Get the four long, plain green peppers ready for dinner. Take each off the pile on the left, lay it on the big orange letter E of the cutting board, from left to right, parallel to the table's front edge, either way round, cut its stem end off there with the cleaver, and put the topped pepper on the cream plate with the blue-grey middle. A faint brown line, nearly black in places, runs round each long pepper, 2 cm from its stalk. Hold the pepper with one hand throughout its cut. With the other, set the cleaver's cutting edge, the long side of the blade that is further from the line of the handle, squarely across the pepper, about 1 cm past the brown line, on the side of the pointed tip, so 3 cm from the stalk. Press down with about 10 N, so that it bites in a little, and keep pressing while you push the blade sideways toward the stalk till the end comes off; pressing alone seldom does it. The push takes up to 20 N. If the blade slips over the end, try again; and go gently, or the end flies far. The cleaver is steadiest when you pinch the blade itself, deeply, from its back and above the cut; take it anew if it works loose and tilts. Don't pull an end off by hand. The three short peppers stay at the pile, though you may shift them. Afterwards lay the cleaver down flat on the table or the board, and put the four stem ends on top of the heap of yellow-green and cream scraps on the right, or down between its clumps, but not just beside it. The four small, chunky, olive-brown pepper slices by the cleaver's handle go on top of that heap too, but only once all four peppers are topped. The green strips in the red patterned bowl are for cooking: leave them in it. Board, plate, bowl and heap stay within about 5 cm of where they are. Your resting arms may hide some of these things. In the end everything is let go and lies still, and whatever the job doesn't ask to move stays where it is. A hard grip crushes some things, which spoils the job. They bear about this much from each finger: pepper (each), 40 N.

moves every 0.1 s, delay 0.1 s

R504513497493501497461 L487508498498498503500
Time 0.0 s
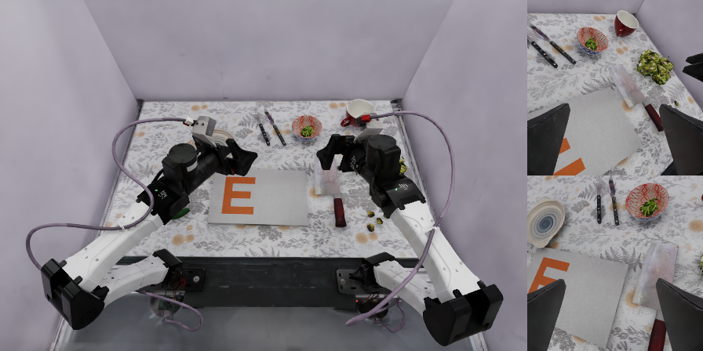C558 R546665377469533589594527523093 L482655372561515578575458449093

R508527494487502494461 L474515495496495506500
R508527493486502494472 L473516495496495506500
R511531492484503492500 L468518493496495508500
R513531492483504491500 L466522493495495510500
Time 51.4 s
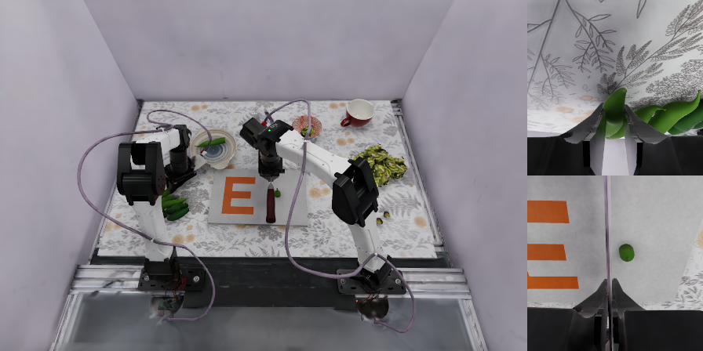C558 R502704379504595532600497497002 L411729382482597484563499422016

L500467500
L499459501
L500466500
L500475498
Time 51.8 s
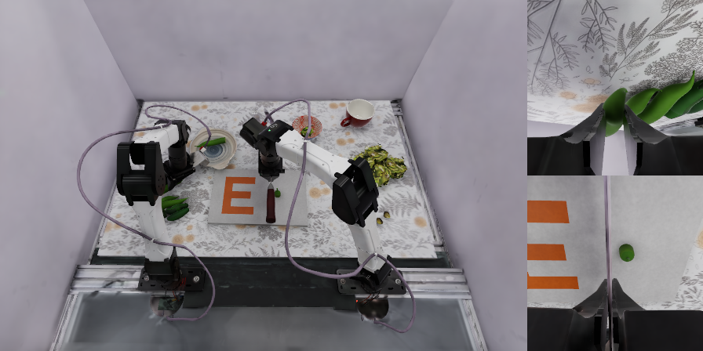C558 R502704379504595532600497497002 L411724383482597482563497422016

L500484496
L500489498
L500490500
L500490501
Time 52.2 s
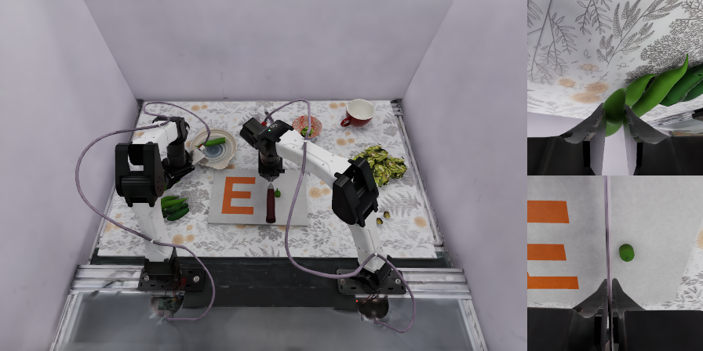C558 R502704379504595532600497497002 L411721382482597481563497422016

L500491501503500500490
L500493501
L500497501
hold
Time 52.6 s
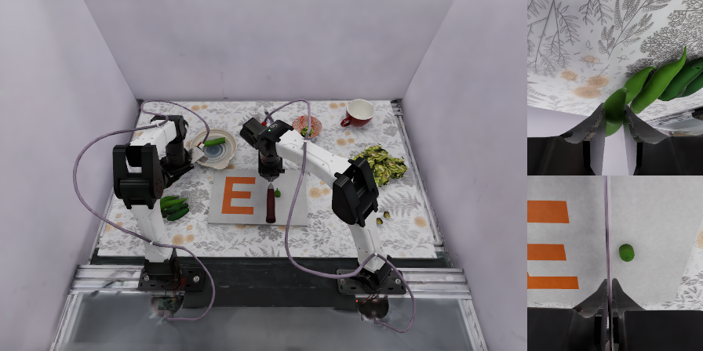C558 R502704379504595532600497497002 L411718382482597484563499422016

hold
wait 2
L506496500500492500490
L511491499499484500490
L518490496499476500490
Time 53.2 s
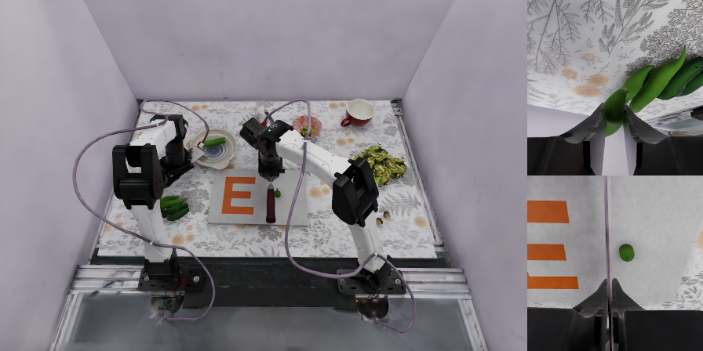C558 R502704379504595532600497497002 L411717382482597484565500424016

L523494491497473500490
L528503482495471499490
L532508479494470498490
L535509479495470498490
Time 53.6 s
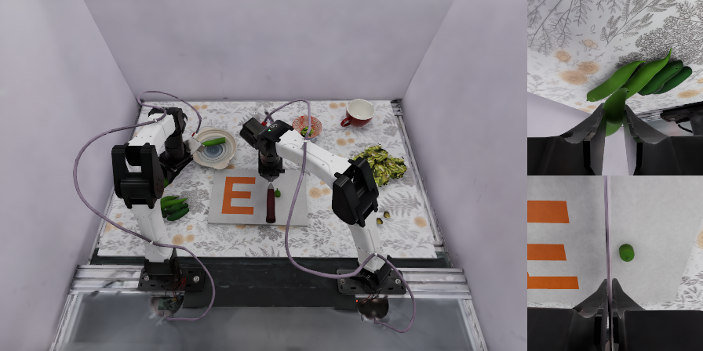C558 R502704379504595532600497497002 L415712381485597483581503442016

L535509479495469498490
L535509478495469498490
L535509477494469498490
L536509476494469498490
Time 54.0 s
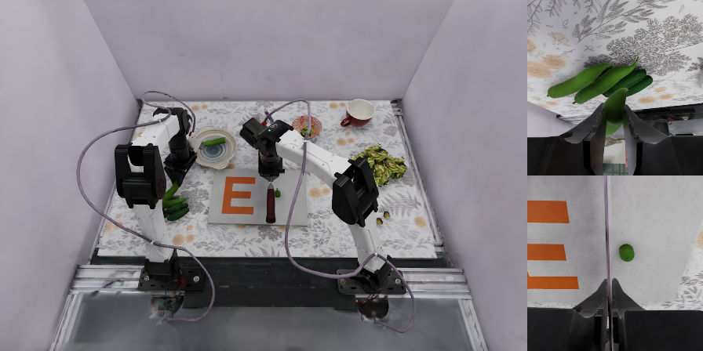C558 R502704379504595532600497497002 L422713378490597480594502467016

L536507477495469498490
L535505480496469498490
L533503483497469498490
L531501487498469498490
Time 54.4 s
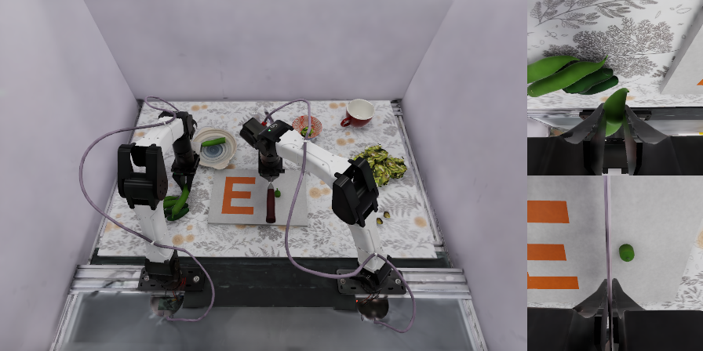C558 R502704379504595532600497497002 L430714373497597475600502495016

L530502488498469498490
L531503490498470497490
L531504491498470497490
L532505493498470497490
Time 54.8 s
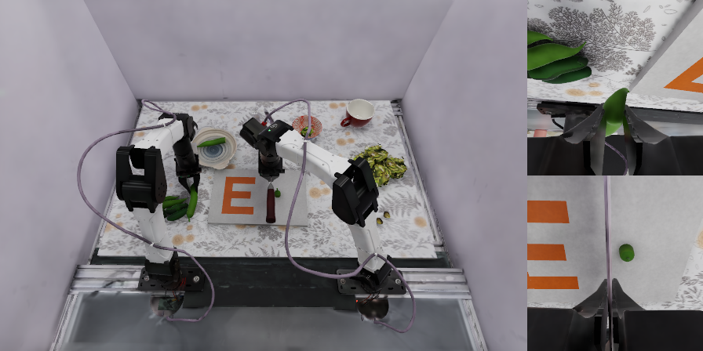C558 R502704379504595532600497497002 L436713371504597474597502523016

L532505495499469497490
L532505496499469497490
L532504497499469497490
L531504498499470497490
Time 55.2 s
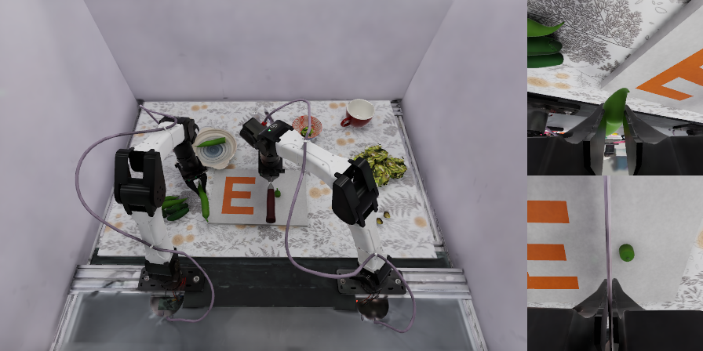C558 R502704379504595532600497497002 L443714369511597476587502550016

L531505499499470497490
L528506500499469497490
L525506502499469497490
L522506503499469497490
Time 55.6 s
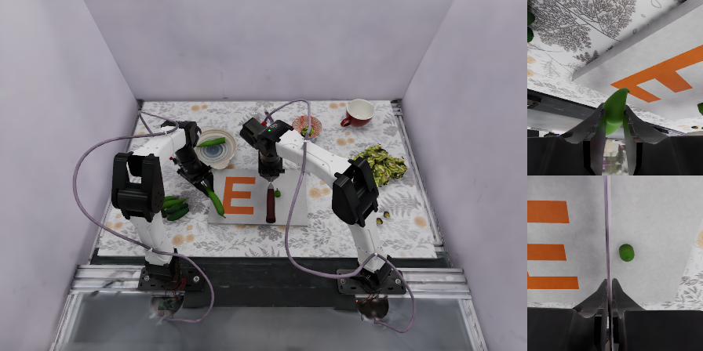C558 R502704379504595532600497497002 L449714369517597480570502572016

L521505504499470496490
L521506504499470496490
L521506505500470496490
L521507505500470496490
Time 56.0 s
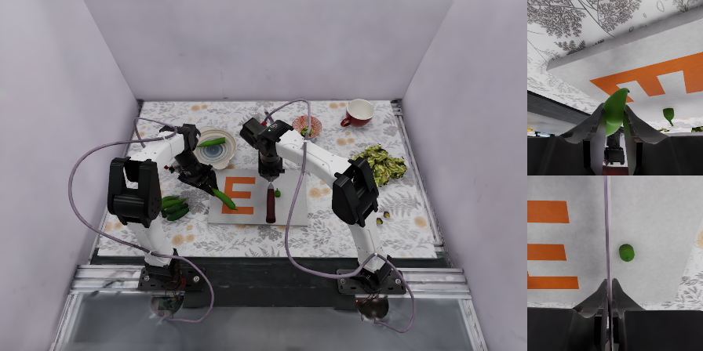C558 R502704379504595532600497497002 L453714370522597486546502589016

L520507506500470496490
L519507507500470496490
L518508507500470496490
L517509506499470496490
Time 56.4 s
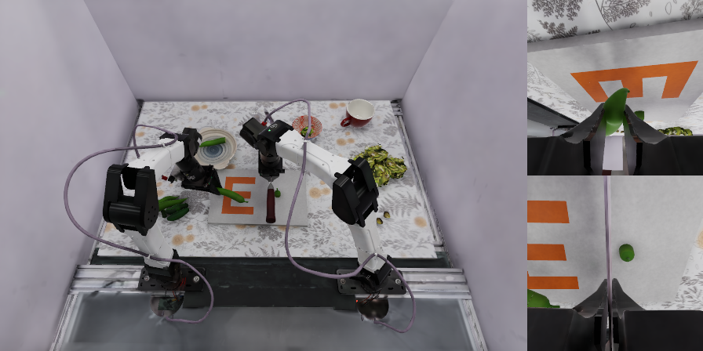C558 R502704379504595532600497497002 L456715371525597493520502598016

L516509506500469496490
L517512506500476496490
L518515506500483496490
R491501497500502501498 L517520506500490497490
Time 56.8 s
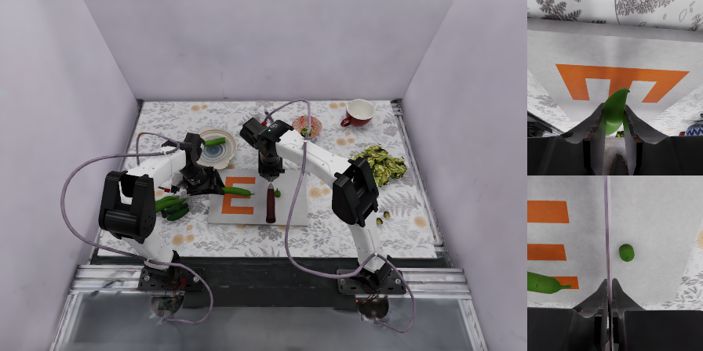C558 R502704379504595532600497497002 L459717372526596500494501600016

R481502494500504501498 L515524504500494497490
R474503492500505502498 L513528501499497498490
R470508488499506500498 L512531499
R473512485497506499498 L510526498
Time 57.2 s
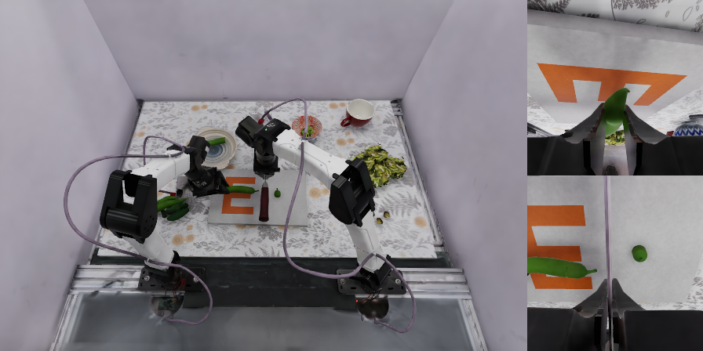C558 R496702379501594534600502494002 L462720374527596504487500599016

R480512486497506498498 L508520497
R486510489498506497498 L506515496
R495508492498505497498 L505513495
R496506493499504497498 L504514493
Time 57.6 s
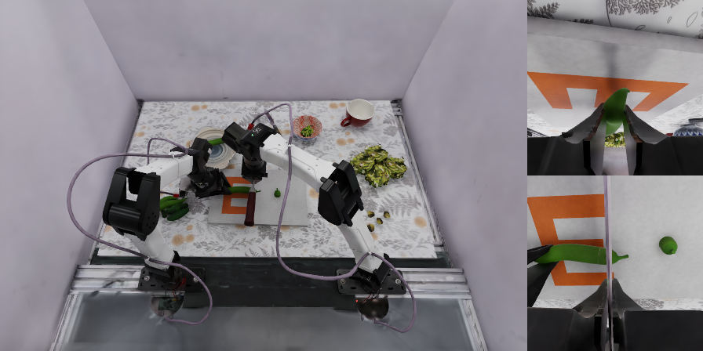C558 R488704376500594533599503490002 L464723375528596505486499599016

R497507493499504497498 L504512493497501499490
R495507493499503496498 L503507496
R493508493498503497498 L503502499
R493509493498502497498 L502499500
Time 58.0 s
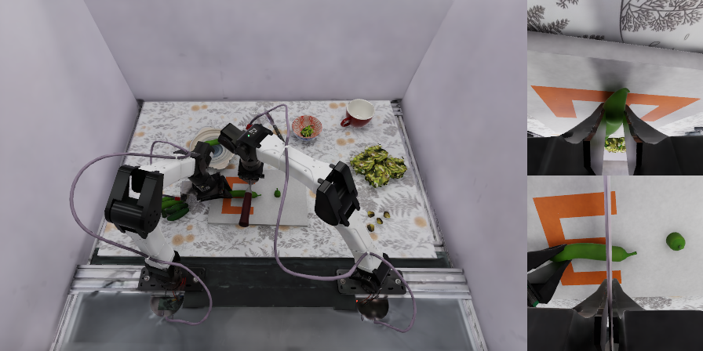C558 R485704376501594534599504487002 L464726373527596502487501599016

R495509492498502496498
R498508493498502496498
R500508494499501496498
R503507494499501496498
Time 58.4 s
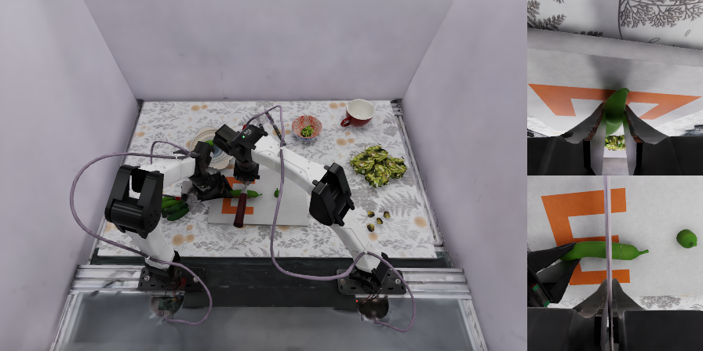C558 R482704375501594533599504485002 L465726373529596502487501599016

R505507495499501496498
R505507495499501496498
R505507495498500496498
R504507495498500496498
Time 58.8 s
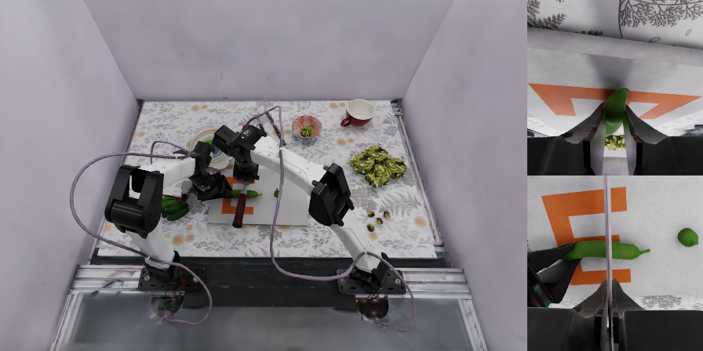C558 R482705375502594534599504484002 L465726373529596502487501599016

R504507496498500497498
R502506498
R501503499
hold
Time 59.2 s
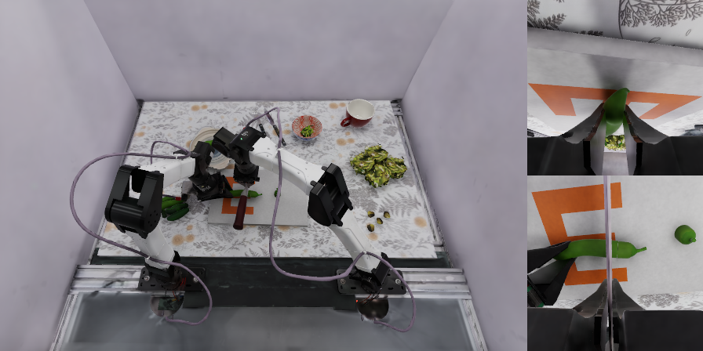C558 R483706374504595532599501484002 L465726373529596502487501599016

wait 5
R500506499500504500498
R499509500500507500498
R498512500500507500498
R497513501501505501498
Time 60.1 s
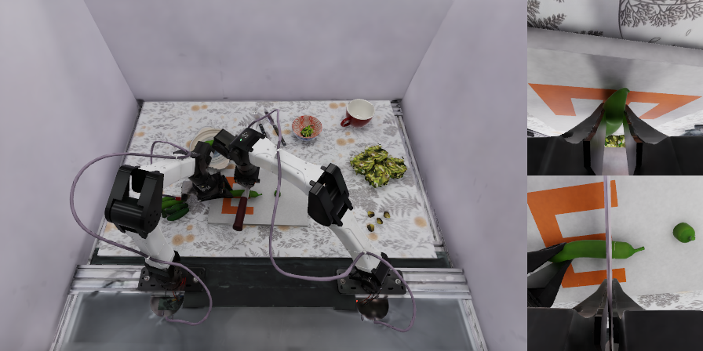C558 R484708374506595531598500481002 L465726373529596502487501599016

R497515502
R497516502
R495511504502500503498
R494510504502500503498
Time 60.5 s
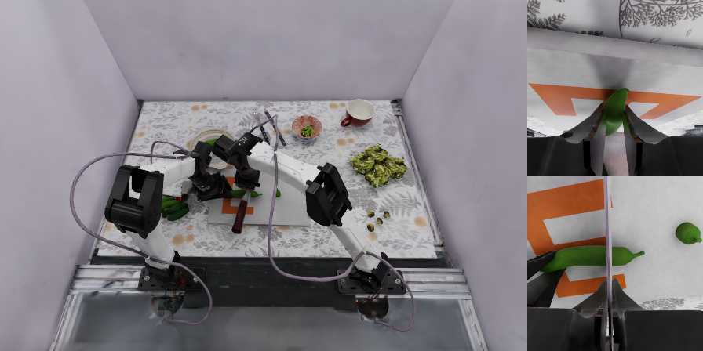C558 R484713373509595530598498478002 L465726373529596502487501599016

R494504504502500503498
R494498504503500503498
R499495503502500503498
R504495502502500502498
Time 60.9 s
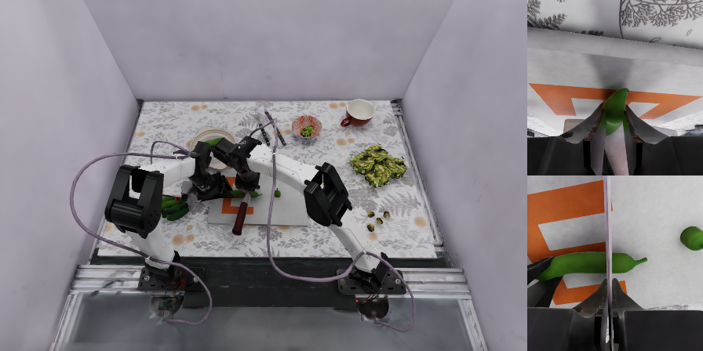C558 R484716373509595530597498478002 L465726373529596502487502599016

R508494500
R513489500502500501498
R517489499501500499498
R520488499
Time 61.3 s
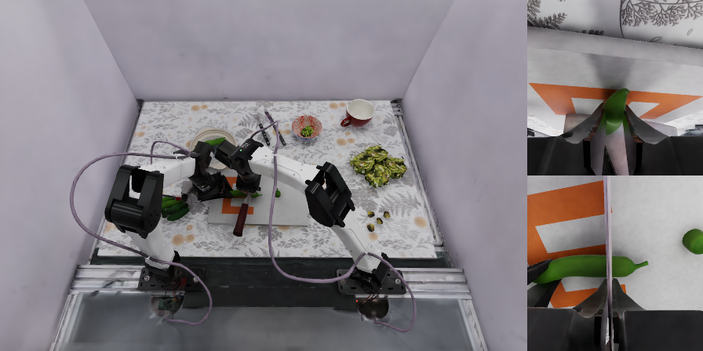C558 R485718373507595531598500478002 L465726373529596502487502599016

R523488497500499496498
R527487496499499494498
R531487496499499492498
R533486497498499491498 L498500501
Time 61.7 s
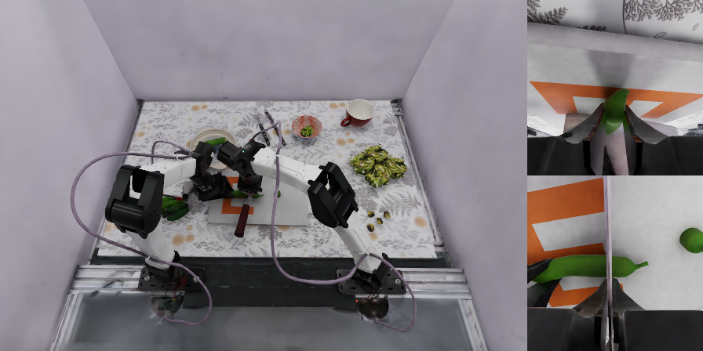C558 R486718372506595532598501478002 L466726373530596502488502599016

R535489497498499491498 L498500502
R535493497498500490498 L498500501
R537496496498500489498 L497501502
R538499496498500488498 L497501502
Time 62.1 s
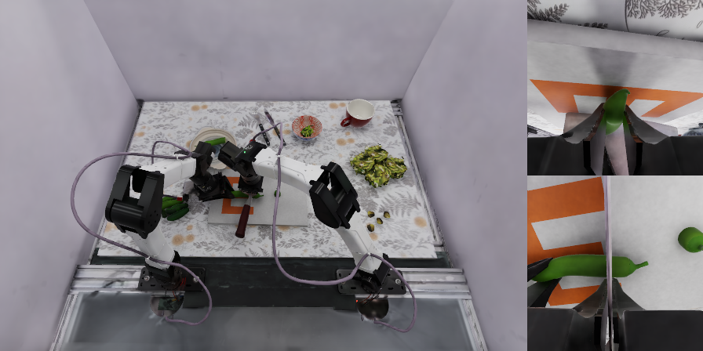C558 R486718372506594533598502478002 L466725373530595501488502599016

R538499497497500488498 L497500502
R538498497497500488498 L497500502
R529498498498500493498 L497500502
R521499499499500498498 L497500502
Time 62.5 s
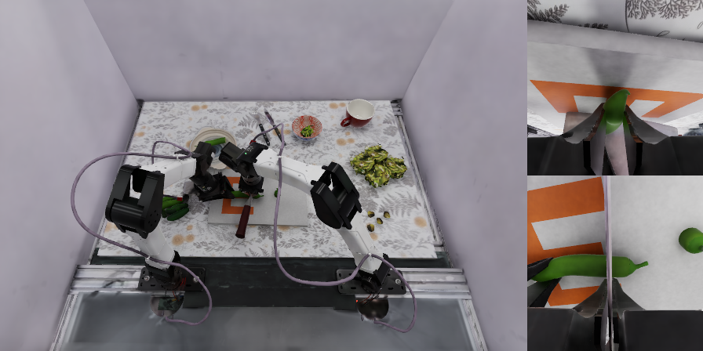C558 R486718372504594534598503478002 L466726372530595501488502599016

R513500501499500503498 L498500502
R505501503499500507498 L497500502
R508502502499500510498 L497500502
R511502502500499512498 L498500502
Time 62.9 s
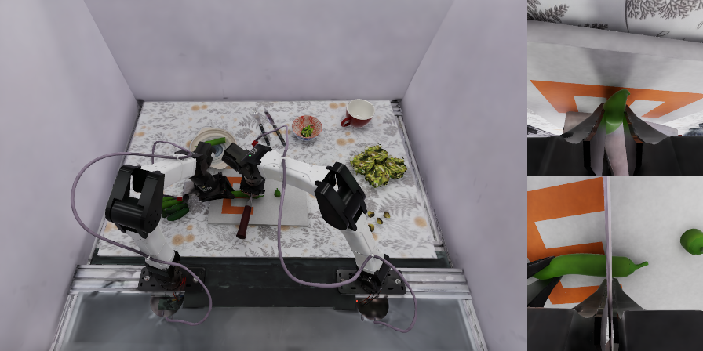C558 R486718372499594535597509478002 L466726372530595501488502599016

R515503500500499513498 L498500501
R517504501500499512498
R519504500500499512498
R521505500500499511498
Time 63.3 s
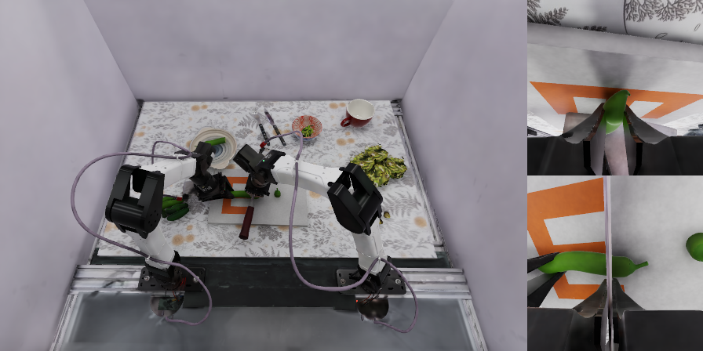C558 R487718372485591539594525478002 L466726373529596502488502599016

R523505499500499511498
R524506499500498510498
R517505499500497506498 L506498497
R509505500499497503498 L509498496500502498490
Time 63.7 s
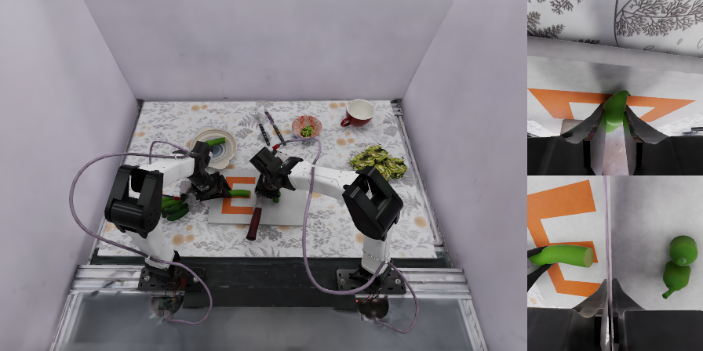C558 R492719371474588541590537477002 L463726374527596503486501599016

R506505500499497500498 L509497496500502497490
R505505500499497500498 L507497497500502497490
R505505500499497500498 L506498497
R505505500499497500498 L506498497
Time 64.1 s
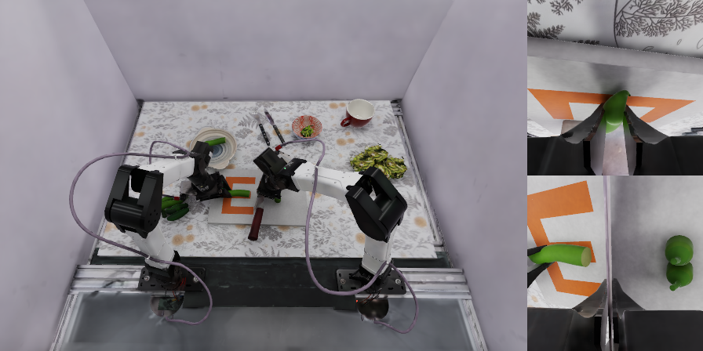C558 R493719371472587541590539478002 L463726374527596503486501599016

R499494500497498493498 L506498497
R493483501496499485498 L505498497
R492471502496500480498 L503499498
R490459503497500481498
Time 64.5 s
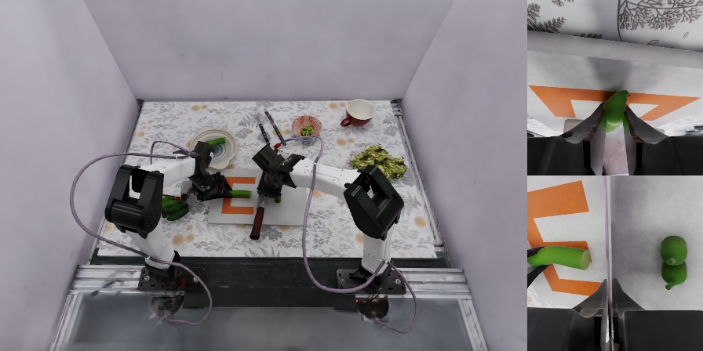C558 R493718372479590537593531478002 L464726373528596503487501599016

R500454497498500482498
R513455493498500482498
R517469492499501486498
R515483492499501489498
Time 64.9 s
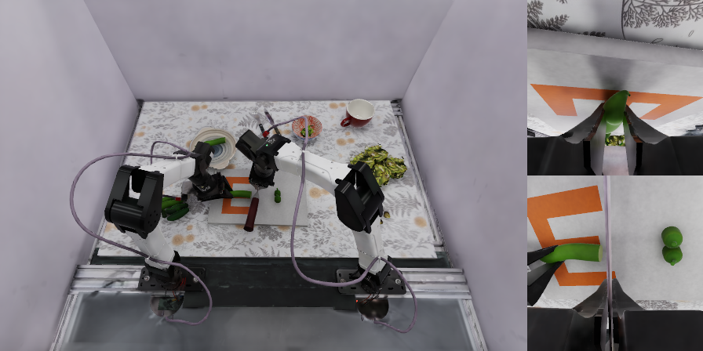C558 R492707373493594534596515478002 L465726373529596502487502599016

R507490495500500494498
R498489499
R492487503504500501498
R490486505505500502498
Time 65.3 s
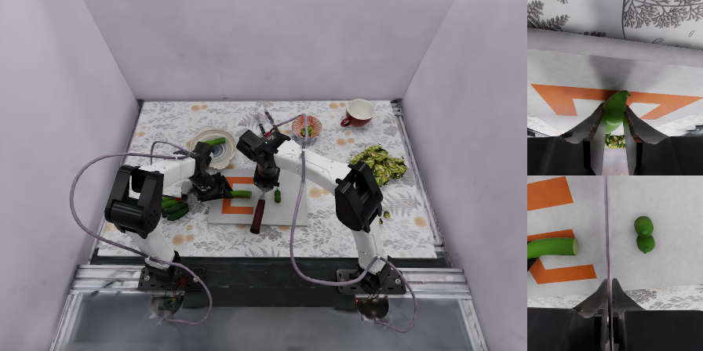C558 R497707370502596529597505478002 L465726373529596502487502599016

R490487504504500503498
R493491502503500502498
R497496501
hold
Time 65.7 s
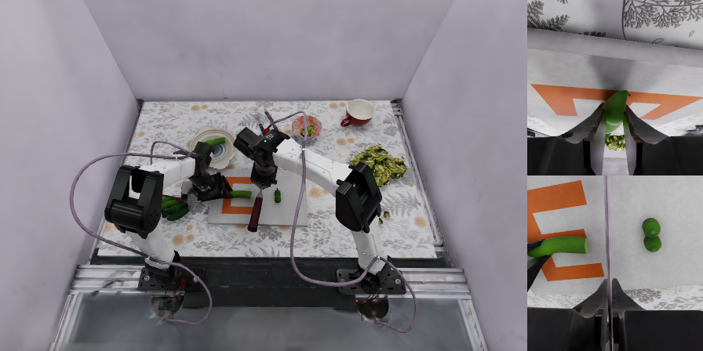C558 R495704371500594533597507479002 L465726373529596502487502599016

hold
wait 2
R507501502500496498498 L497488501500498501490
R516501504499491495498 L494476501501496501490
R524502505499486492498 L491466503502494501490
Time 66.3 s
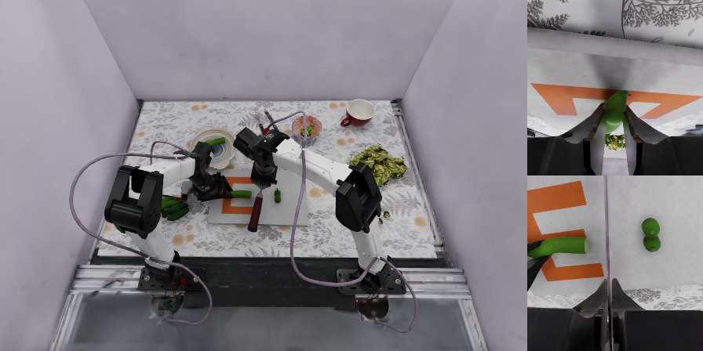C558 R495704371500594533598507480002 L465725373529596503487501599016

R529502505499482490498 L489459505502493501490
R527502505499486491498 L485461518502492502490
R522502502499491493498 L479466528501490502490
R516501499499495496498 L476480538500490503490
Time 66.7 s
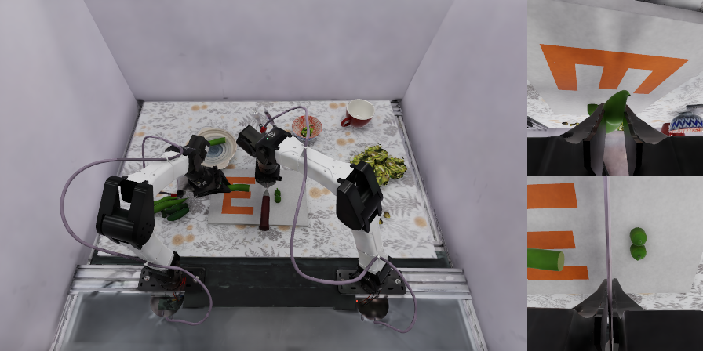C558 R499704373502594533600501492002 L463714374530595508483497599016

R513501497499497497498 L476492542499491503490
R512501497498498498498 L480503535497494503490
R512501497499498498498 L481506535497495503490
R510500498 L480503539499495503490
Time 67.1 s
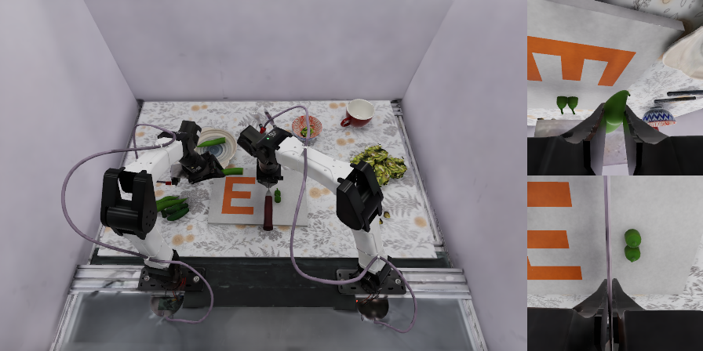C558 R501705373503595532600498495002 L458710386529595511475496597016

R507496499 L482501537501496503490
R501493501 L480502540501496503490
R499493501 L479503540501497503490
R498497501 L481503538501497503490
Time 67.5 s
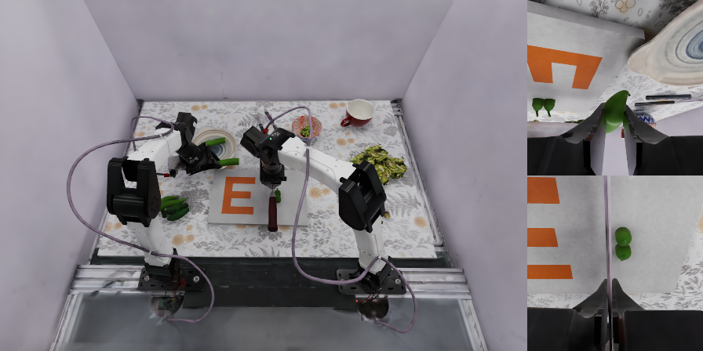C558 R503705372504595532600497496002 L454710396528595513470496595016

R498501501 L479504539501497503490
R498503501 L479505539500497503490
R498503501 L481504536500497503490
R498503501 L480505536500497503490
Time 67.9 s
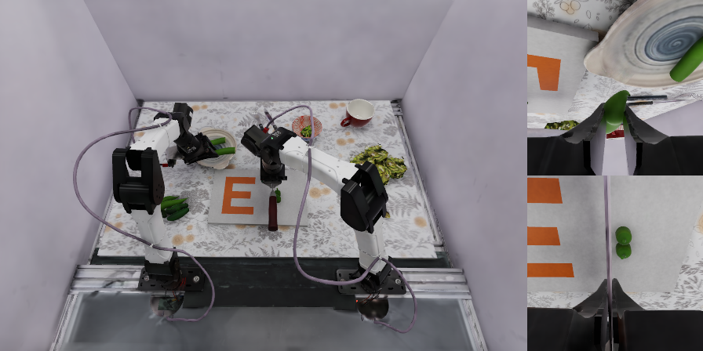C558 R503704372503595533600498497002 L450710409527595516466494594016

R498502501 L480506532499497503490
R499502501 L481506529499498503490
R499502501 L482507524
R499502500 L484508517498500502490
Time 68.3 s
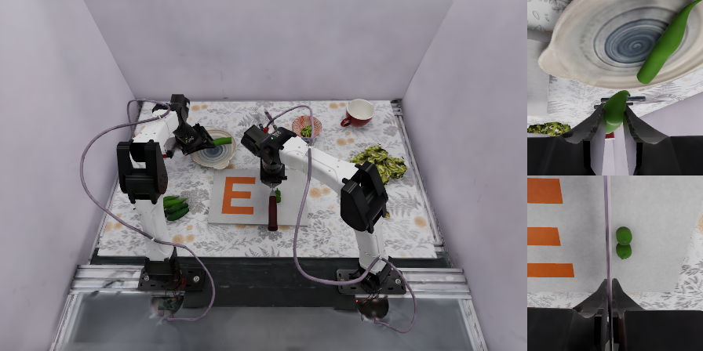C558 R503704372503594533600498497002 L447711419526595518463492593016

R499502500 L486508515
R499502500 L486509516
R499502500 L487511515
R499502500 L488515512
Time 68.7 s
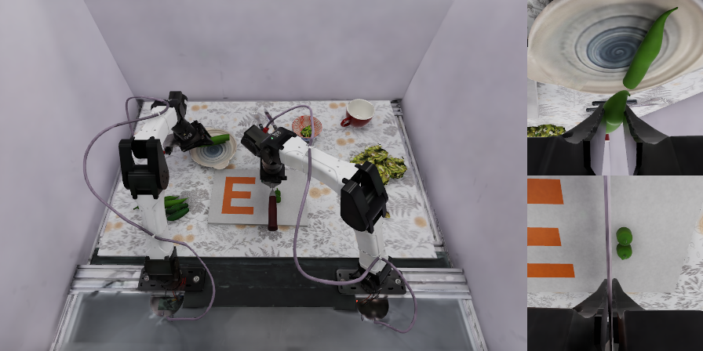C558 R503704372503594533600498497002 L445712423526595518463493593016

R499502500 L490519509
R499502500 L492521506
R499502500 L493520506
R500502500 L493520505
